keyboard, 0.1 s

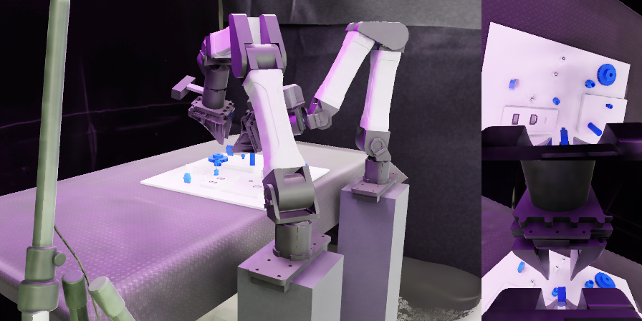R -10 293 1244, -89 24 39, 32 -30 90, 10. L -44 263 1244, -16 92 36, 33 -30 90, 31. Camera 382, 0 25 97, 100 0 0

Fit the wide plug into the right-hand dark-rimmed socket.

R> x10 L> d2 f4
